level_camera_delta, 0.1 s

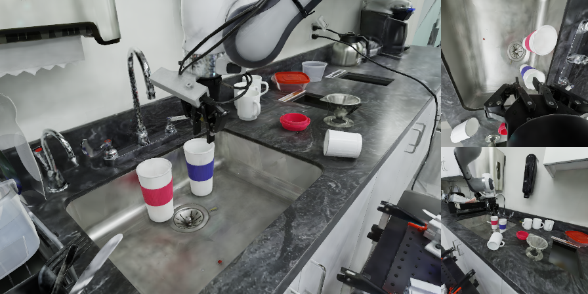R -50 314 633, -7 99 15, -74 -15 65, 39. Camera 410, -1 49 87, 100 2 0

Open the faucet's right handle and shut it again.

R515482525492512512501
